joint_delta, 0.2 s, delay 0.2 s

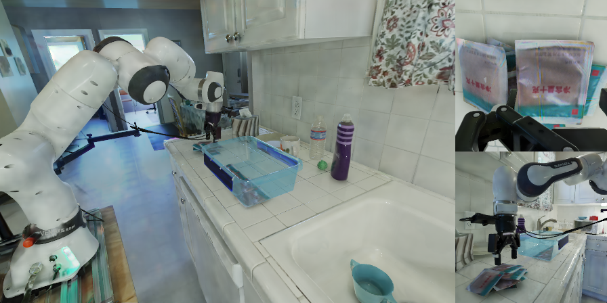R joints -15 48 48 -85 -29 114 -139, 636 271 49, -12 10 -99, -7 -99 -9, 88. Camera 156 -695 438, 47 79 -38, 84 -53 -7

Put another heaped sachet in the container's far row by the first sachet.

R506510492494493523516501
